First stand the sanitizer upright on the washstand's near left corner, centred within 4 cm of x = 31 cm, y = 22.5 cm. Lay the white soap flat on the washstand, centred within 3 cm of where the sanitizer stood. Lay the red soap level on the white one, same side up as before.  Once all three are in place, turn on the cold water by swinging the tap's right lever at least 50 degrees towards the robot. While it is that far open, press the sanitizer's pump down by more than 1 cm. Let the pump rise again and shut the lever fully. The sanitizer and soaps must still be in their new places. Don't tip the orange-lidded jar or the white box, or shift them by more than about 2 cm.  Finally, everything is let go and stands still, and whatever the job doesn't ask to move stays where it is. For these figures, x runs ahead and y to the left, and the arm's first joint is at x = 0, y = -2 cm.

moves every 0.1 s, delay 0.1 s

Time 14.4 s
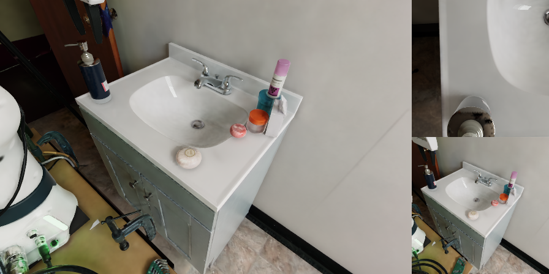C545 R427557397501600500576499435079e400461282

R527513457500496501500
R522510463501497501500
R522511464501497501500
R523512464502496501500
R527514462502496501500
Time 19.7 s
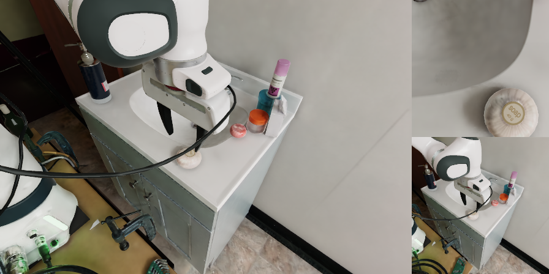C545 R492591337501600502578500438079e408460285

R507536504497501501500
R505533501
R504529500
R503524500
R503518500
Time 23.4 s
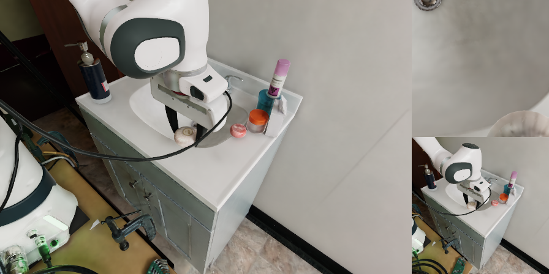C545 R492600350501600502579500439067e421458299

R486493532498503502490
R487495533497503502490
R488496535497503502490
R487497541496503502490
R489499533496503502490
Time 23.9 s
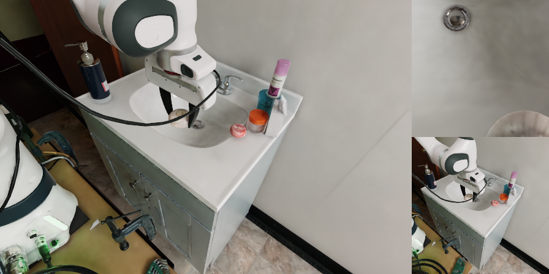C545 R487597364502600503579500439067e421458301

R489500535496503502490
R489501536496503502490
R488500541496503502490
R490500534496503502490
R489501536496503502490
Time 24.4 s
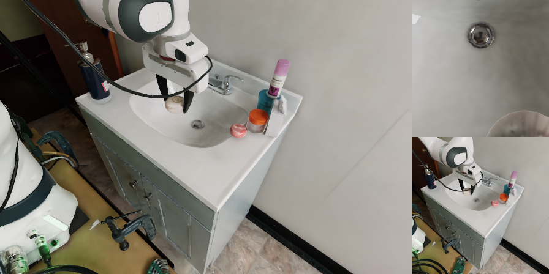C545 R483596379502600503580500439067e423458308

R489502538496503502490
R487502542497503502490
R489502534497503502490
R489502536496503502490
R489502538496503502490
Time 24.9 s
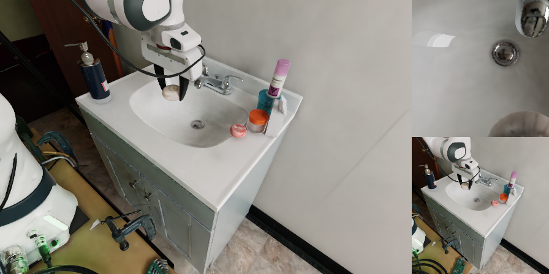C545 R479596393502600503580501440067e425459316

R487502543496503502490
R489502535496503502490
R488503537496503502490
R488503538496504502490
R487503543496504502490
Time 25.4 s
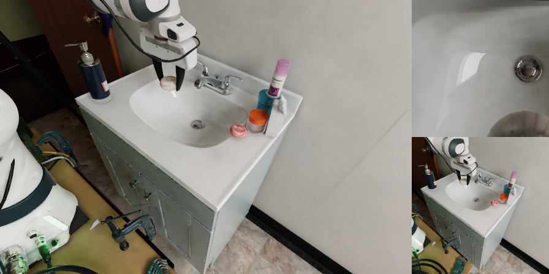C545 R475596407501600503580501440067e427461324

R489503535496503502490
R488503537497503501490
R488504539497503501490
R486503544496503501490
R488503536496503502490
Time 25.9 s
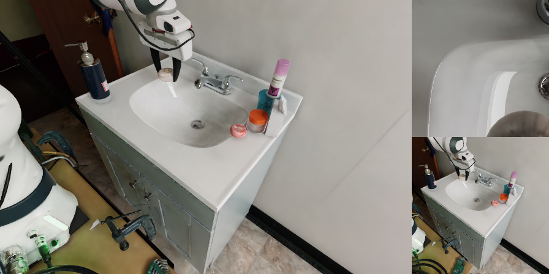C545 R471596421501600503580501440067e428464332

R489504537496503502490
R489505539496503501490
R488505544496504501490
R489504536496504501490
R488505538496503501490
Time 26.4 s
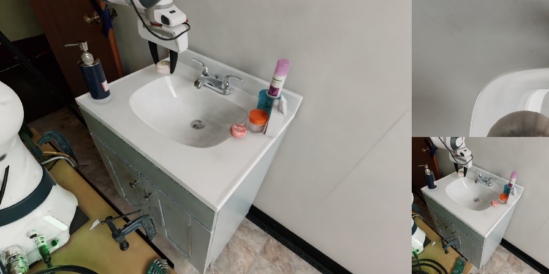C545 R467597436501600503580501439067e429468341

R489506539496503501490
R488506544496503501490
R490505536497503501490
R491513531497503501490
R493518525496503501490
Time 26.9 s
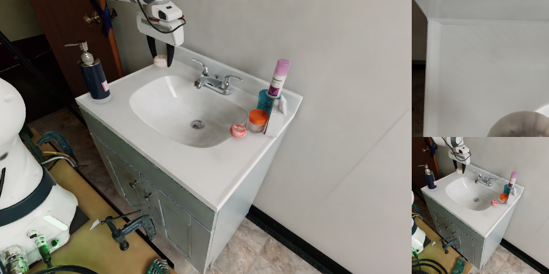C545 R462598450501600503580501440067e430474350

R494521521496503501490
R495520519496503501490
R496515514496503500490
R497513509497503500490
R498511505497503500490
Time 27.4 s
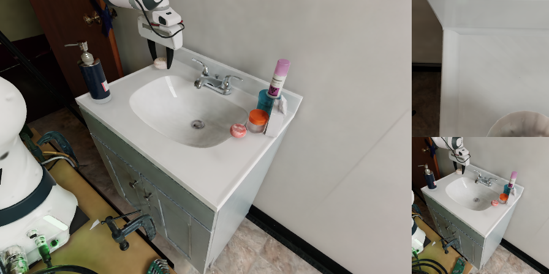C545 R461605457500600502580501440067e431480357

R499510503497503500490
R499510502497503500490
R499511502498503500490
R499511502498503500490
R499511502498503500490
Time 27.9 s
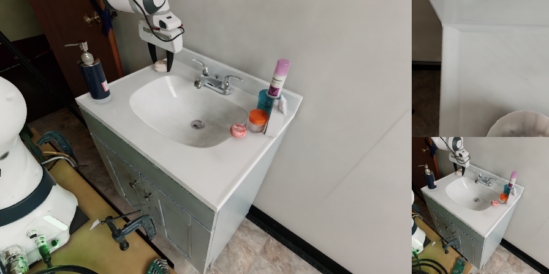C545 R460608457500600501580501440067e431482359

R499508503499503500490
R500505504499503500490
R500503504500503499490
R500501504500503499490
R500502503500503500490
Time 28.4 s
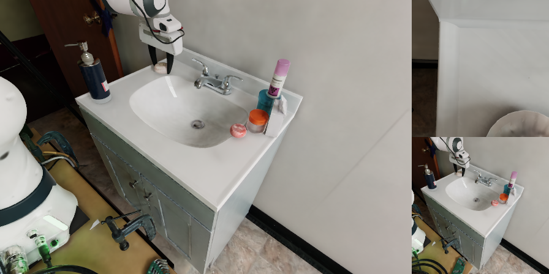C545 R460610457500600500580500440067e431483360

R499502503499503500490
R499502503
R500501502
hold
R501502498
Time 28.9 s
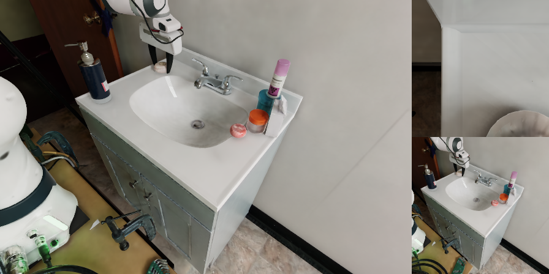C545 R460610459500600501578501438067e432484361

R501502497
R501502497
R501502497
R501501497
R500501497
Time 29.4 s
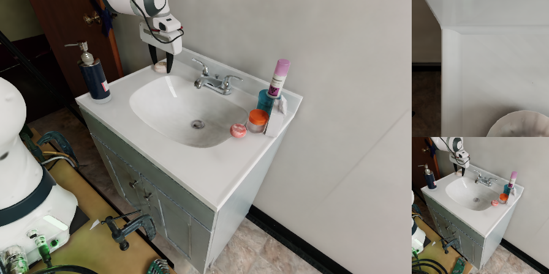C545 R460610459500600500578500437067e432484361

R500501497
R499501498
R499501498
R499500500500500500514
R499499502501500500514
R499486501501500500511
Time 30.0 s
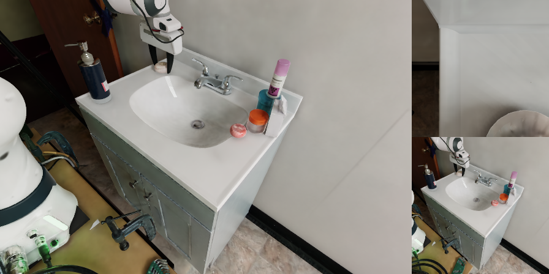C545 R460611458500600499578500437074e432484361

R500472502
R506451492
R511434482
R518437470
R521448460
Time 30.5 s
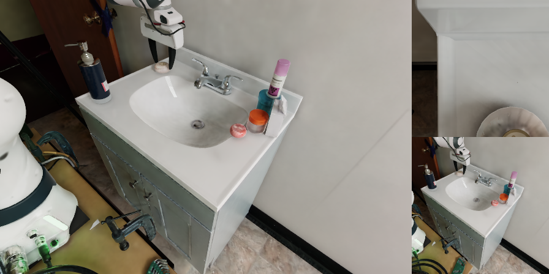C545 R463602457500600499577500436080e432481358

R522464452
R515478459
R514483459
R515484459
R518483456502497500500
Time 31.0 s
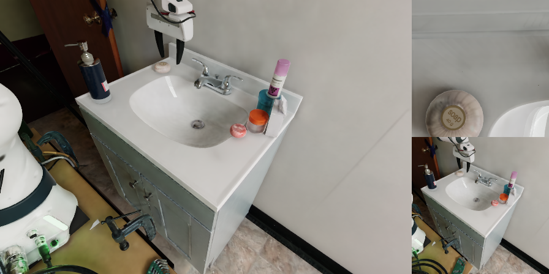C545 R472593445500600498577499436080e432473347

R514483464502498500500
R516483463503498500500
R516484462503498500500
R519485458504497500500
R514487465504497500500
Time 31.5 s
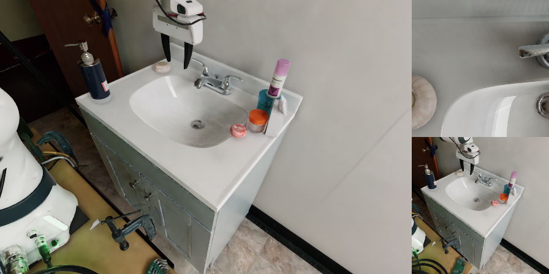C545 R480591432499600496576498436080e433469341

R515487465504497499500
R516488464505498499500
R519489461505498499500
R516490468505498499500
R517491467506497499500
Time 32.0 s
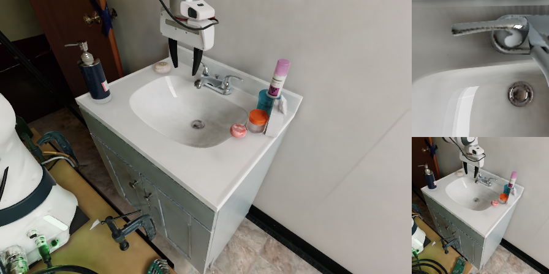C545 R488589418499600495576497436080e433466334

R518491466506497499500
R520492463506497499500
R516491470506498499500
R516491469506498498500
R517491468506498498500
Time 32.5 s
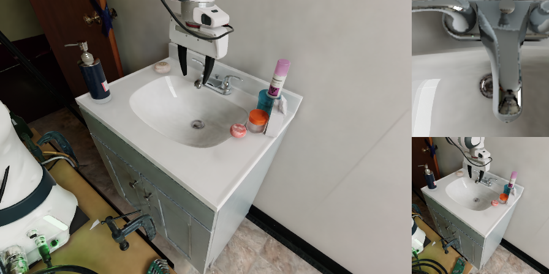C545 R497589405498600495577498436080e433464329

R520492464506498498500
R516492470506498498500
R517492469506497498500
R518492468505497498500
R520492465505497498500
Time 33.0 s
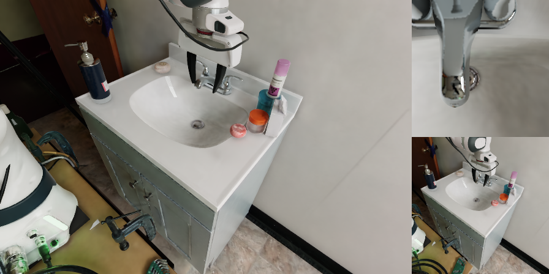C545 R504589393498600495576498436080e433463324

R516492472505498498500
R518493470505498498500
R519493469506497498500
R521493465506497497500
R517493472506497497500
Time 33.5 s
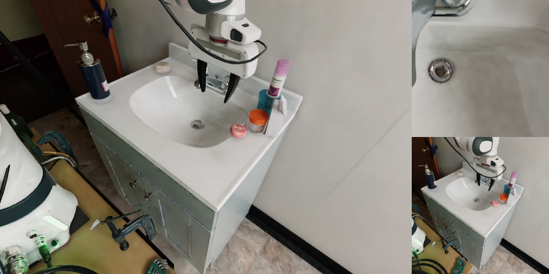C545 R513589381498600495577499436080e434462321

R517493471505498497500
R516493473505498497500
R516493474505498497500
R515493476505497497500
R512493481505497497500
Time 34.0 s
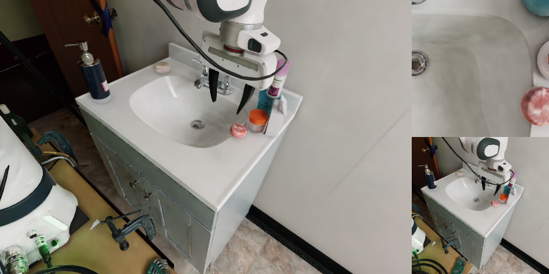C545 R520589369497600495576499435080e435462318

R509493486505497497500
R507493490505498497500
R506493492505498497500
R506493493505498497500
R506493494505498497500
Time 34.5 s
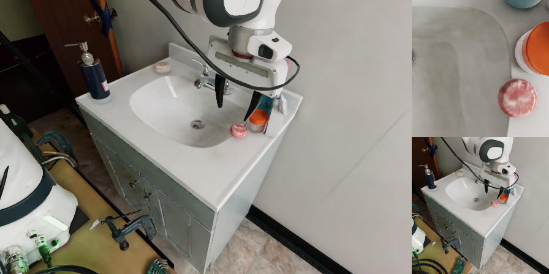C545 R524589362497600495577499436080e436462317

R506493494505498497500
R506493495505498497500
R505493496505497497500
R504493499505497497500
R503493501505498497500
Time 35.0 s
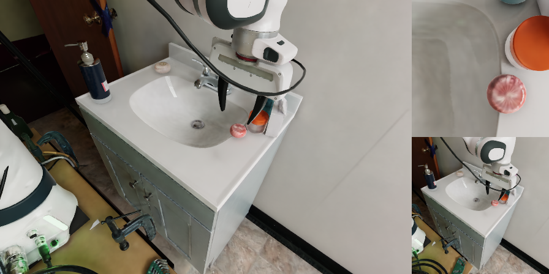C545 R526589359497600495577499436080e436462317

R502493503505498497500
R502493503505498497500
R502493503505498497500
R502493503505498497500
R500494503505499498500
R497496502504499499500
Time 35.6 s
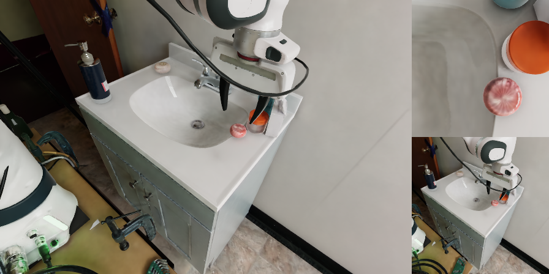C545 R527588359499600497578499437080e436462316

R496498501503500499500
R496500501
R497501501
R499501502
R500501502
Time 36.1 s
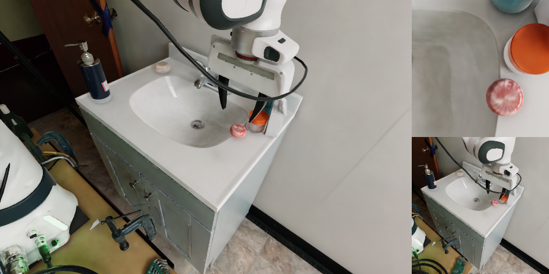C545 R526587359500600500578500437080e434461314

R501501501
hold
R502501500
R502501500
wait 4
R505507505
R508513510
R513525515
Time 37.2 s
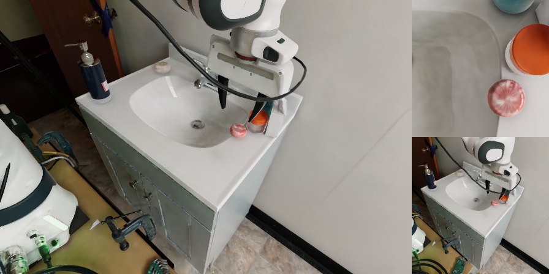C545 R526587360500600500578500437080e435461315

R517534519
R517533517
R514535513
R511532509
R508529506
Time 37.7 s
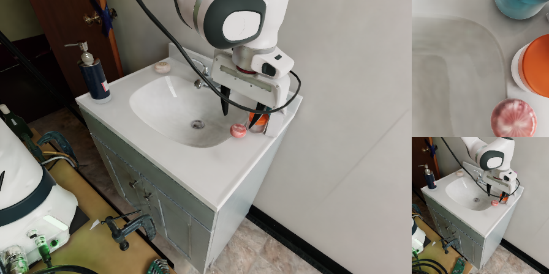C545 R529598364501600500577500436080e441465323

R507524505
R506519504
R505513504
R505510504
R504509504
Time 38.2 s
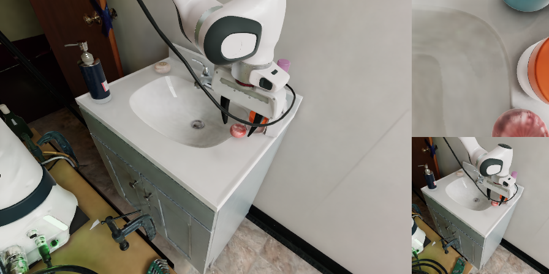C545 R530606365501600499577499436080e446468328

R504510503
R504511503
R504512502
R504510502
R504507502
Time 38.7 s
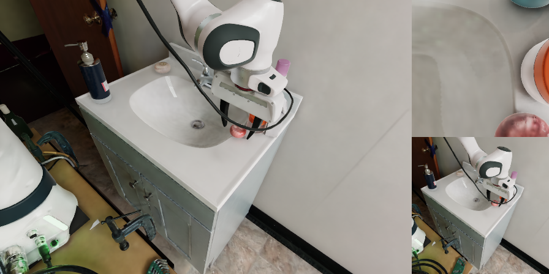C545 R530609365501600499577499436080e447469329

R504504503
R504501503
R504501503
R503501502
R502501501
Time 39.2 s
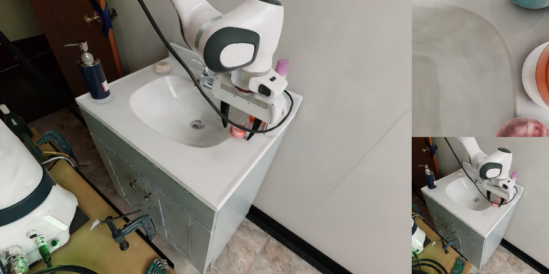C545 R531610366501600500577499437080e448470330

hold
hold
hold
hold
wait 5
R499499499500500501460
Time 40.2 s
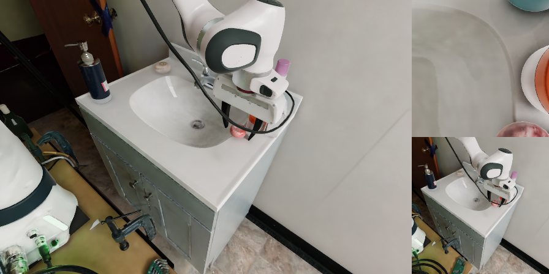C545 R531610366501600500578499437080e449470330

R499499499500500501460
R499499499500500501460
R500499499500500500460
R500499500500500500460
R500499500500500500460
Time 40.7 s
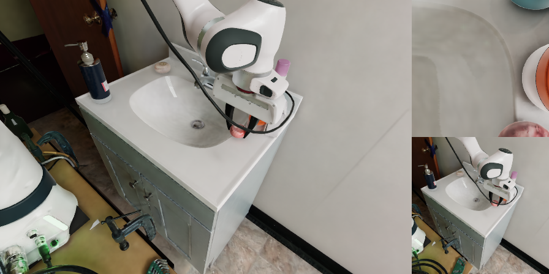C545 R531611366500600500578500437051e449470330

R500486500
R499474500
R491456510
R482442519
R474448528
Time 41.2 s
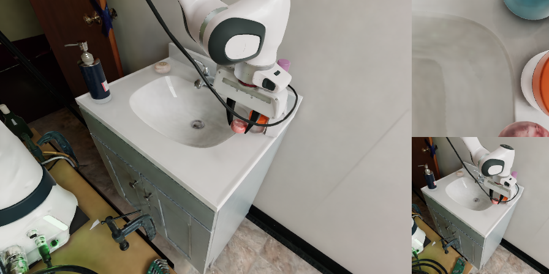C545 R531605368499600501578501438051e446469328

R468459533
R466473534
R472487524
R472492523498502499490
R472494523498502499490
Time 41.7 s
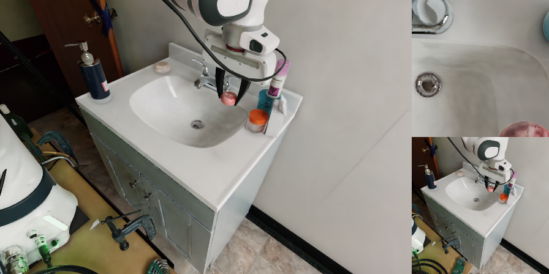C545 R522591381499600502579502439051e438464324

R469492528498502498490
R473492523498502498490
R472492525498502498490
R472493526498502498490
R471493530498502498490
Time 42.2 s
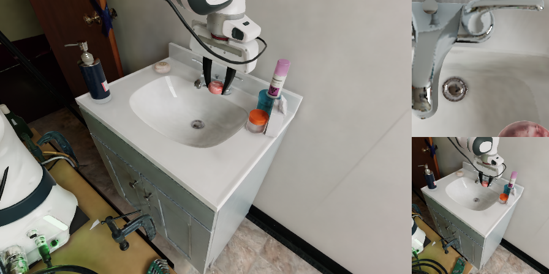C545 R512589392498600501579502439051e436463325

R476494524498502498490
R476495526498502498490
R476496528498502498490
R474496532498503498490
R479497527498503498490
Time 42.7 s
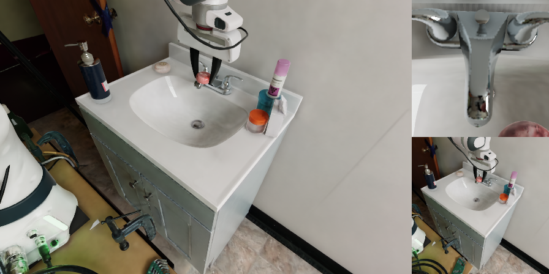C545 R502587404498600502579502439051e433463327

R479499529498502498490
R479502531497502498490
R476504535497502498490
R481505530497502498490
R480505531498502498490
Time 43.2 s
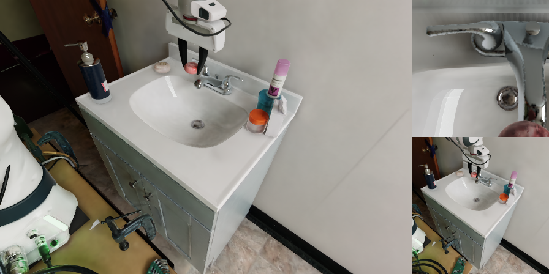C545 R492586415498600502579503439051e432464329

R480505533498503497490
R477504536498503497490
R481504530497502498490
R480505532497502498490
R480505534497502498490
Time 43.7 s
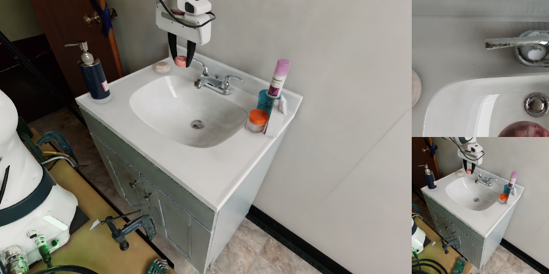C545 R483586427498600502579503439051e431466335

R478505538498503497490
R482505532498503497490
R481506533498502497490
R480506534498502497490
R477506538498502497490
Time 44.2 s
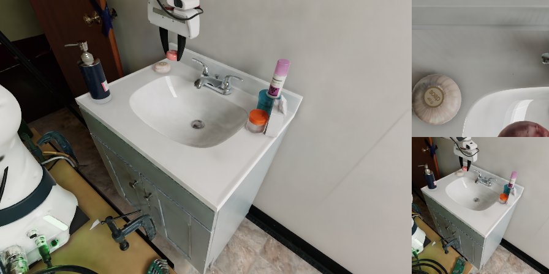C545 R474586439497600502579503439051e431468341

R482506532498502497490
R480509533498502497490
R480511535498503497490
R478512538498503497490
R483511531498503497490
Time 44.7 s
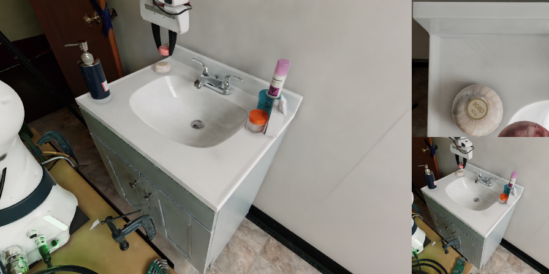C545 R465587450497600501579503439051e430472347

R489520524498502497490
R494526517498502497490
R498529512498502497490
R498528512499503496490
R499520511500503496490
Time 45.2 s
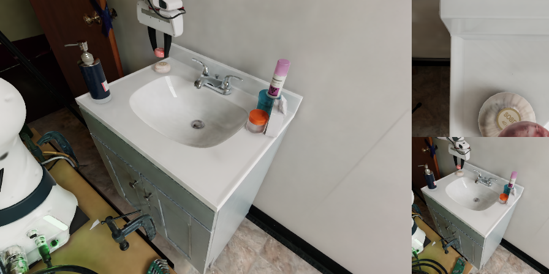C545 R460594456497600499579502439051e430477354

R500517511501502496490
R501515510501502496490
R501514509502502496490
R501515509502502496490
R501515508502502496490
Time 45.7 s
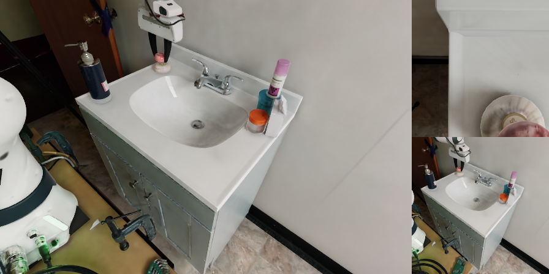C545 R460598457496600498579502439050e431479356

R501516508502502496490
R501515507502502496490
R501512507502502496490
R501509507502502496490
R501506507502502496490
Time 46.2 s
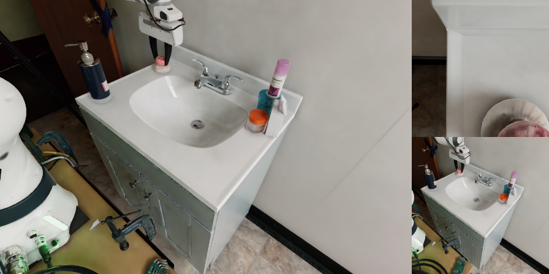C545 R460602457497600498579502439050e431481358

R501505507502502496490
R500505505501501497490
R499504503
R500502501
hold
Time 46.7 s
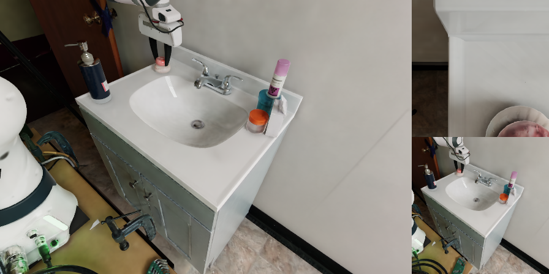C545 R460603459500600500578500438050e431481359

hold
hold
R501500500500500500514
R500499500500500500513
R500487500500500500510
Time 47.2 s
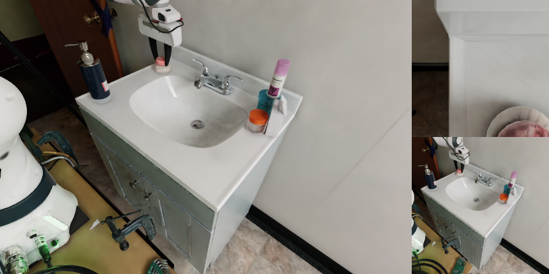C545 R460603459500600500578500438057e431481359

R501475500
R505459490500495498500
R508446479499489496500
R511449464498483495500
R513457452497478494500
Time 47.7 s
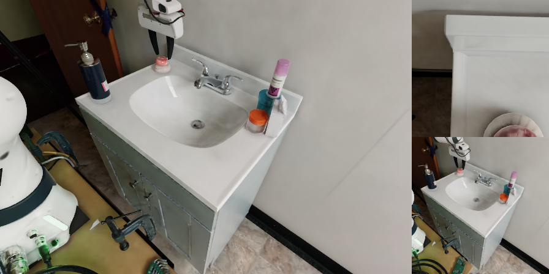C545 R463594461504600502581498441062e430478355

R514469444496475493500
R515476441496473493500
R517481443497473493500
R520483447499472493500
R525486450499472492500
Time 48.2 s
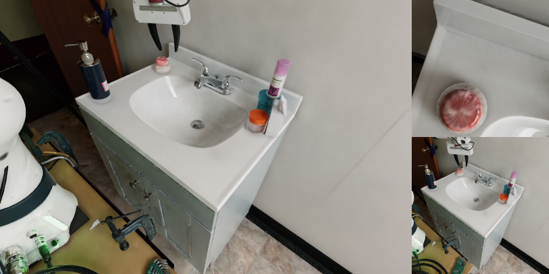C545 R470584447514599502593487467062e428469343

R528489453499472492500
R531492456499472492500
R533494458500472493500
R522496467500479495500
R523496468500480495500
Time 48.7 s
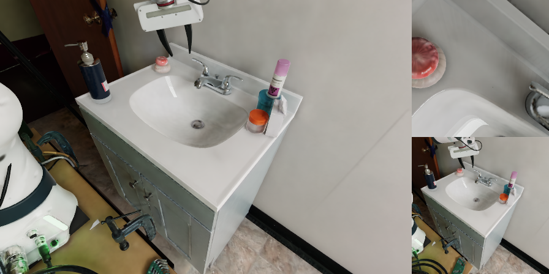C545 R484581435524597507597477497062e428465334

R525496469500478494500
R518496474500482496500
R522496471499480495500
R526495469499478494500
R519495474500482495500
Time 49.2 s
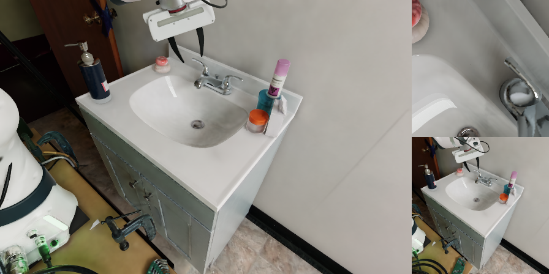C545 R494581428528595512594470518062e429463329

R523495471500481495500
R526495470500478494500
R519496475500482495500
R524497474500482494500
R527497475499480494500
